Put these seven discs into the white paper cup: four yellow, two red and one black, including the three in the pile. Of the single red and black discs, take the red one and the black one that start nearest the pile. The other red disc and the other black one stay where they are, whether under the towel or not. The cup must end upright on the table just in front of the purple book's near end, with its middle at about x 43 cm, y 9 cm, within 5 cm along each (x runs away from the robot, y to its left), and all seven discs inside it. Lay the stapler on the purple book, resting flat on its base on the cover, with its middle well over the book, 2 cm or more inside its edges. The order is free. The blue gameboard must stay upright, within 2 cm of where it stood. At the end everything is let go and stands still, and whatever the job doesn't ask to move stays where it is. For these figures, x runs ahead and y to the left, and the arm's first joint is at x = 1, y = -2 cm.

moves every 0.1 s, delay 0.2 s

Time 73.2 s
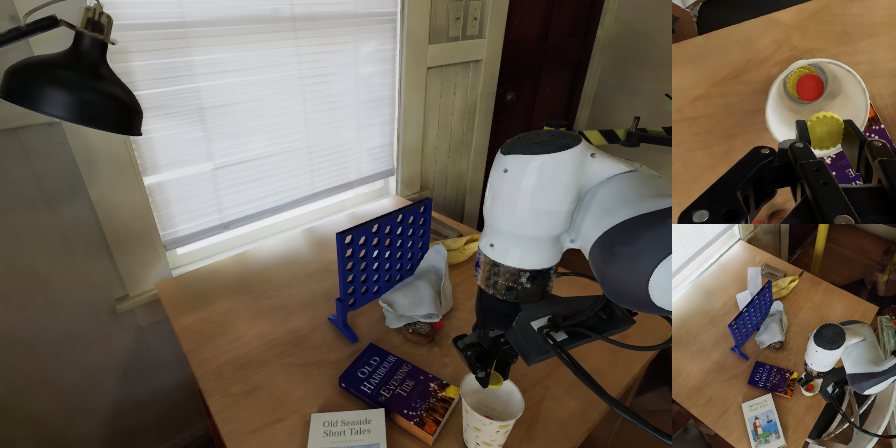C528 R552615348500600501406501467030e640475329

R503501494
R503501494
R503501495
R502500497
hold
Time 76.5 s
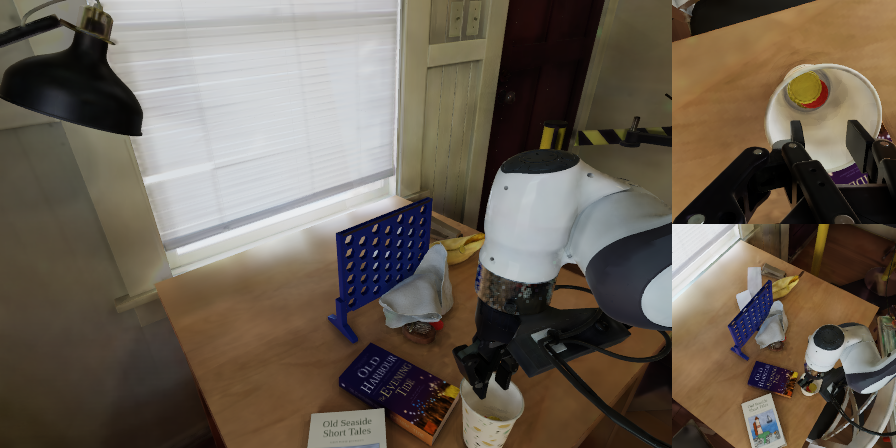C528 R552616350499600500407499464038e639475331

R520488543501496499500
R521497544500496499528
R520501544500496499528
R519502545500495499525
R517502545500495499517
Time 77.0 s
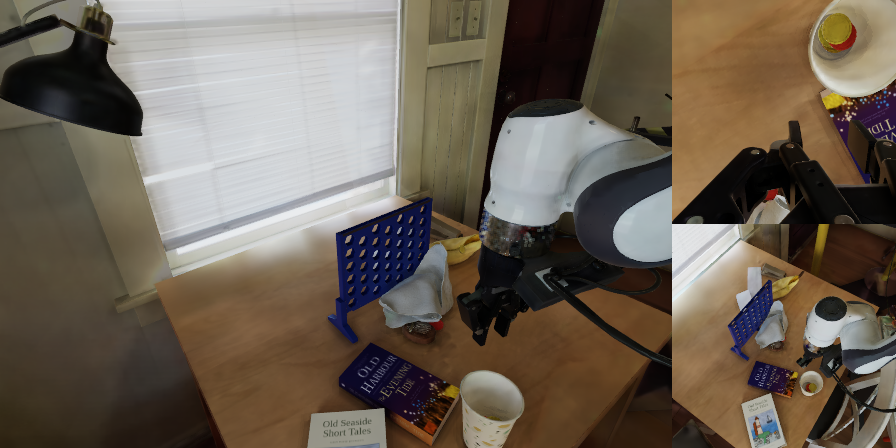C528 R557610367497600503408499460049e646474328

R515502545501495499508
R513502546501494500500
R511503548501494500500
R509504549501494500500
R509505550501494500500
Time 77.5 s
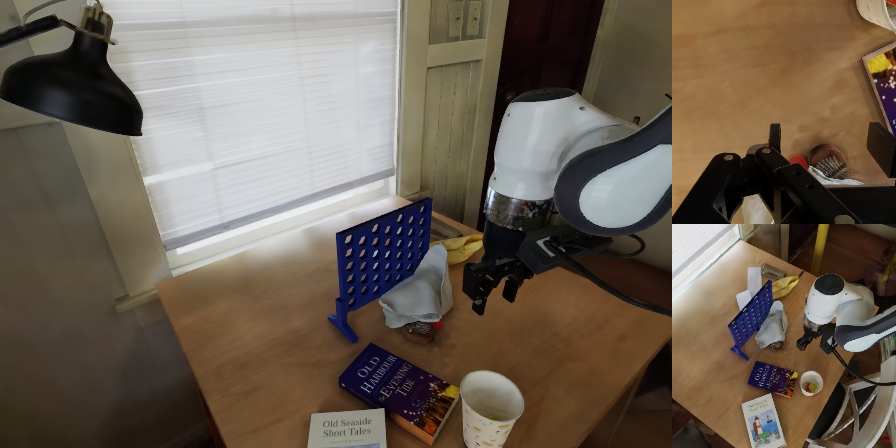C528 R564609383497600504410499457066e646474331

R508506551501494500500
R508506551501494500500
R508507551502494500500
R507507552502494500500
R507508552501494499500
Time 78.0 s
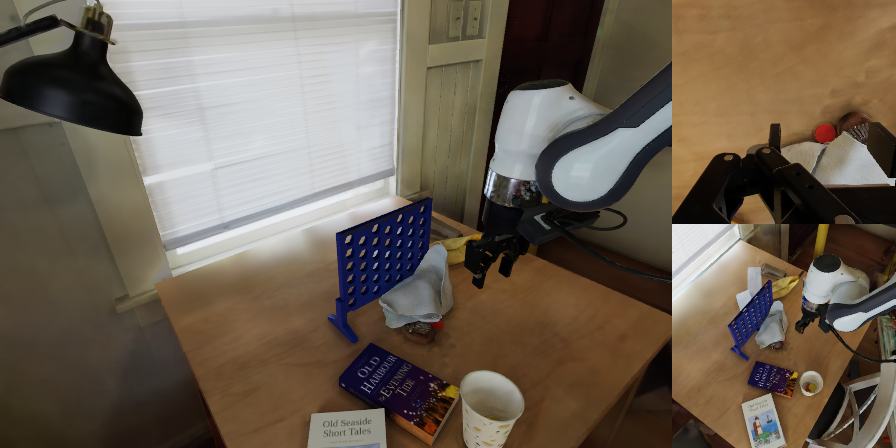C528 R569609400495600505412498453066e645475337

R507508552501494499500
R506509553501495499500
R506509553501495499500
R505510554501494499500
R505510554501494499500
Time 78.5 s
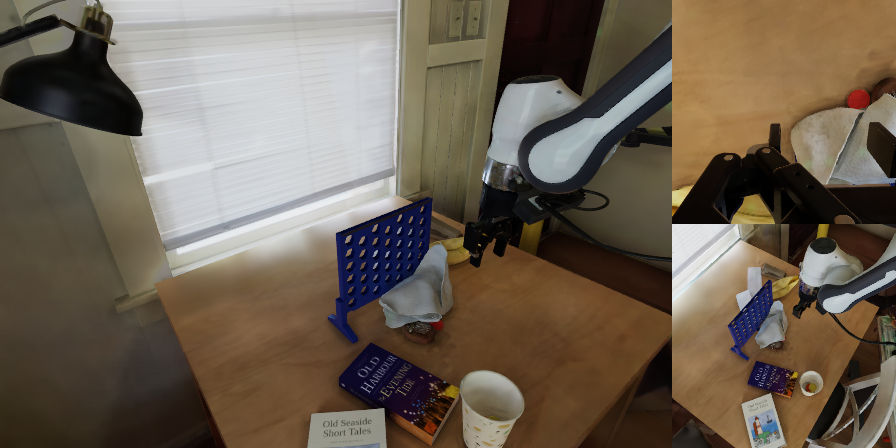C528 R573609418494600507414498450066e643477344

R505511554501494499500
R504511554501494499500
R504512554501494499500
R503512554501494499500
R502513554501495499500
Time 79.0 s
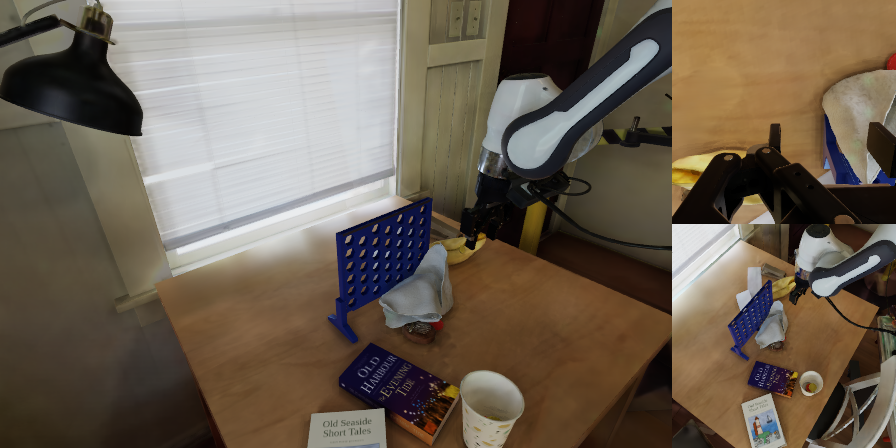C528 R576610436493599508416499445066e640480353

R501513554500495499500
R501514554500495499500
R501514554499494499500
R501515554499494499500
R499515554499495499500
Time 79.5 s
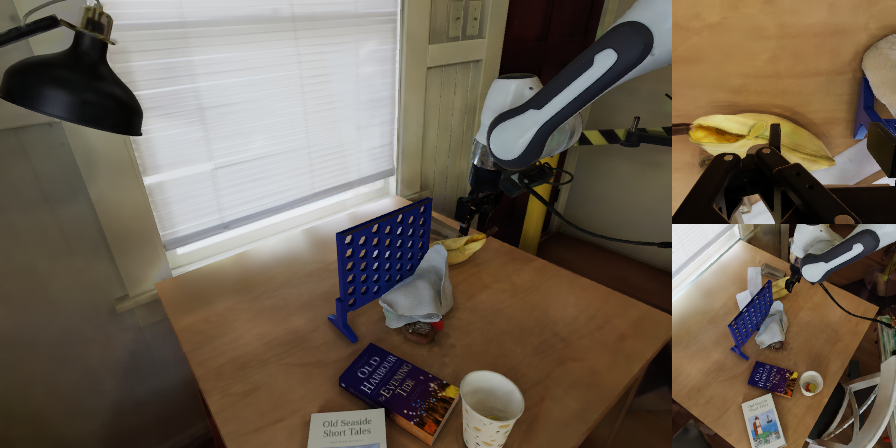C528 R577612454491599511419499442066e638486363

R498516553499495499500
R497516553499495500500
R496517553499495500500
R496517553499495500500
R495518553499495500500
